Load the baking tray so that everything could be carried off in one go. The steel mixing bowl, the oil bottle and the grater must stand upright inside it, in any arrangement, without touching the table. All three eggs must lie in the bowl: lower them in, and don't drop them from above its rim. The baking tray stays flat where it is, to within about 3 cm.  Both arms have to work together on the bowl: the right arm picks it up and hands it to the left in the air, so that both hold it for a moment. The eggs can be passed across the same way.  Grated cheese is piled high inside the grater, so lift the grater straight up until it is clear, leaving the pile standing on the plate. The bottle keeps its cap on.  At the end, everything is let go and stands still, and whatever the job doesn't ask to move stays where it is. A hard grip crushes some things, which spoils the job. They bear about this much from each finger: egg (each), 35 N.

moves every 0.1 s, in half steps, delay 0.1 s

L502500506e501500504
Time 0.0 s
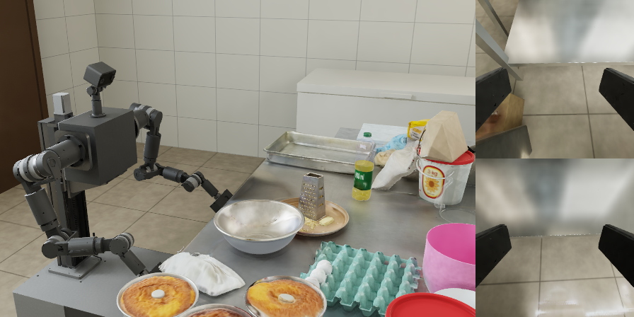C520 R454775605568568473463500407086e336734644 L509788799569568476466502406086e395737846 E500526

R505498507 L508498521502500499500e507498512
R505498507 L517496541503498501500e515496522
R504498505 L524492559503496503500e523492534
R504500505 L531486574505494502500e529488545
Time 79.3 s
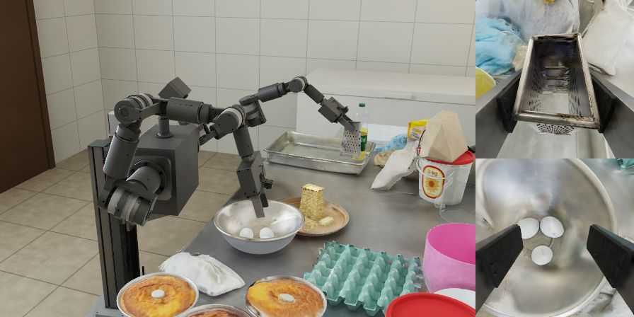C520 R525669587526596494480500402062e437588595 L632658769575559469462499408046e515639809 E500544

L500530500
L500528502
L500528500
L500528500
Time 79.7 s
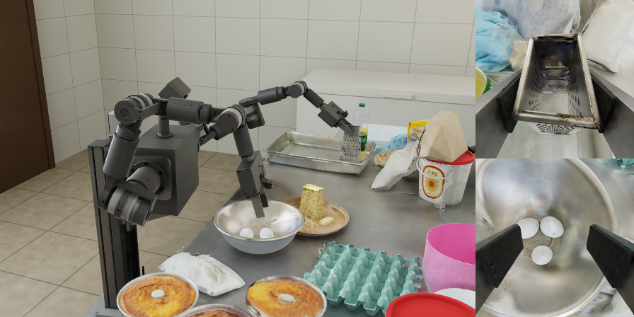C520 R525669587526596494480500402062e437588595 L632664769575559468462499408046e515642811 E500544

L502528502
L502522502
L500516500
L500514500
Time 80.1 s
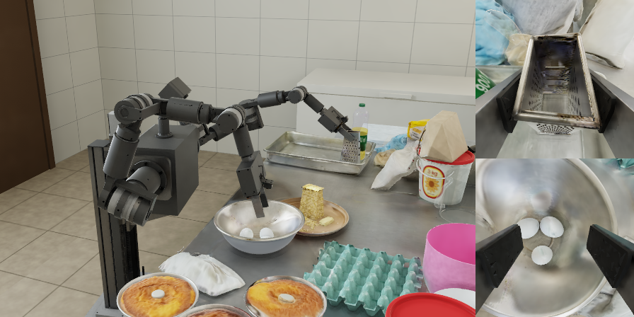C520 R525669587526596494480500402062e437588595 L633670769574559469462499408046e514644813 E500544

L500514500
L500514500
L500508500502500500520
L500502502502500500520
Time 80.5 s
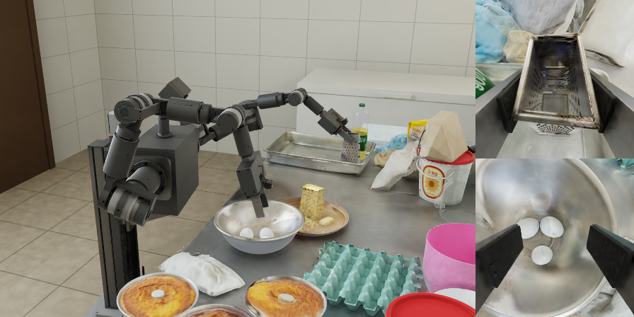C520 R525669587526596494480500402062e437588595 L633671769575559469462500408059e514645814 E500544

L500500502500500498507
hold
hold
hold
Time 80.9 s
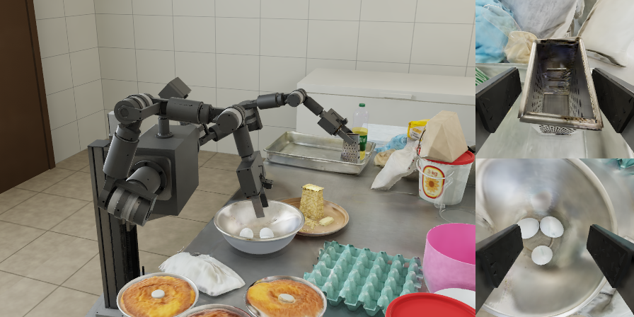C520 R525669587526596494480500402062e437588595 L633671770575558469462500408065e514646814 E500544

L492492503
L485484505
L481482508
L481480509
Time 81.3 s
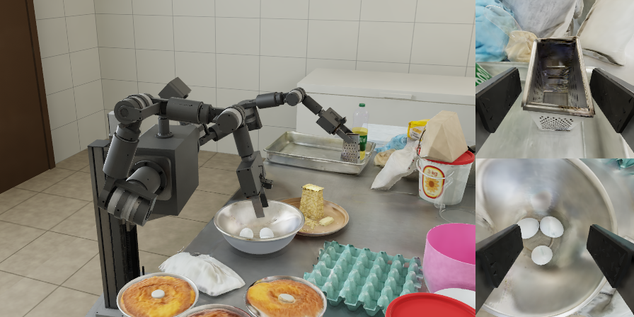C520 R525669587526596494480500402062e437588595 L630669770575559469462500408065e512645816 E500544

L483480509
L485484507
L485484507
L483482507
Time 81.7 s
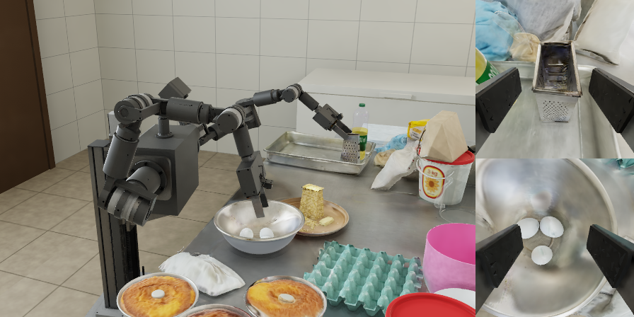C520 R525669587526596494480500402062e437588595 L627666772575559469462500408065e510644818 E500544

L481480508
L481480508
L483480507
L485484507
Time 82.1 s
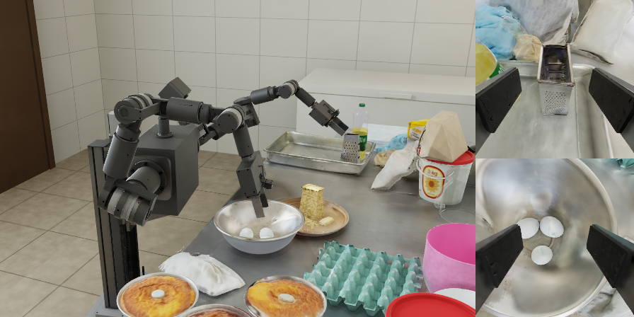C520 R525669587526596494480500402062e437588595 L623661773575559469462500408065e508643820 E500544

L492492503
hold
hold
hold
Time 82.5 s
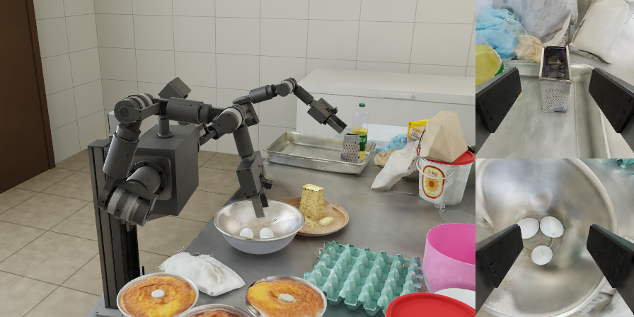C520 R525669587526596494480500402062e435588592 L622660774575559469462500408065e507643821 E500544

R489500482504506499500e490498488
R459502440520522500500e465490453
R423510410543538500500e438490416
R403522414561546499500e415496391
R403530446567544498500e411510388
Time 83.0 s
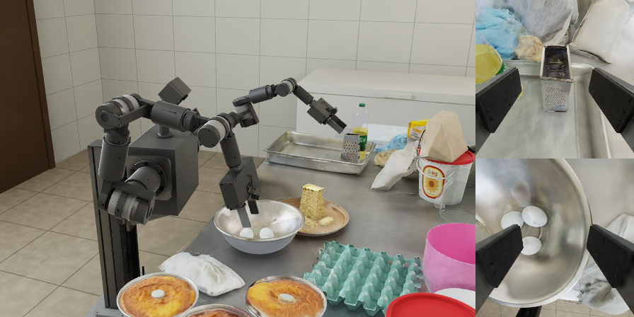C520 R510672571527595515457526414062e426587580 L621660774575559469462500408065e507643821 E500544

R421530482562534497500e422520404
R455518500542520496500e450518438
R486506501516508499500e482508477
hold
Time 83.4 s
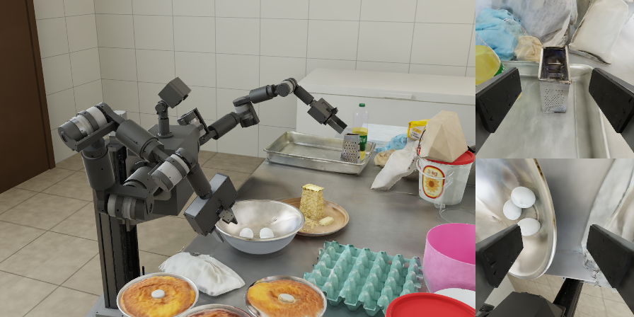C520 R498676569533586539444551435062e414589565 L622660773575559469461500408065e508643821 E500544

hold
hold
hold
R503510508500500500478
R506520513500498500478
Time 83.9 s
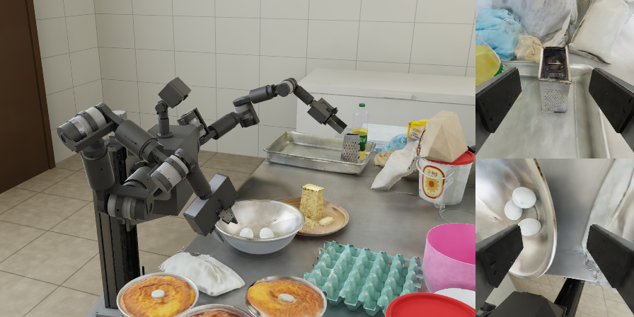C520 R499676569533586539444551435047e415590565 L622660773575559469462500408065e508643821 E500544

R506524513498498500493
R506524513
R506516509
R506516509
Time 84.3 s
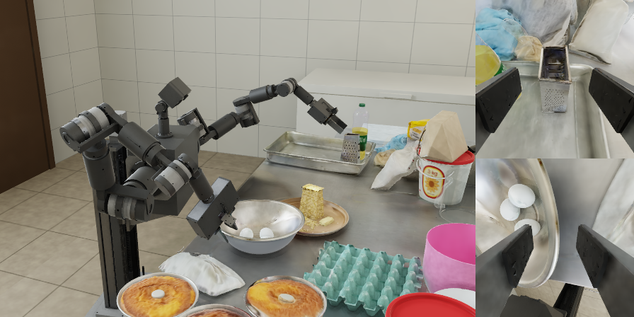C520 R500681572533586539444551434041e416589565 L622660773575559469462500408065e508643821 E500544

R508522511
R510524510
R510524510
R508524511
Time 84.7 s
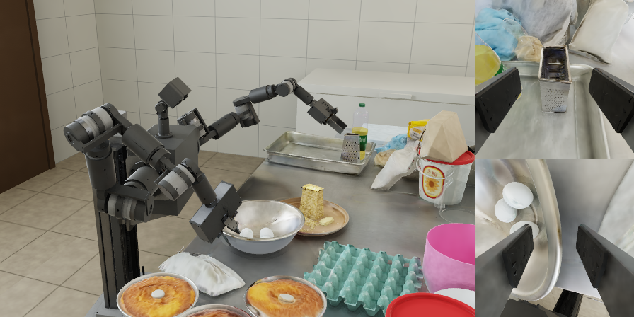C520 R502686574533586538445550434040e419589564 L622660773575559469462500408065e508643821 E500544

R508524511
R508522511
R505514507
R502504502500500500460
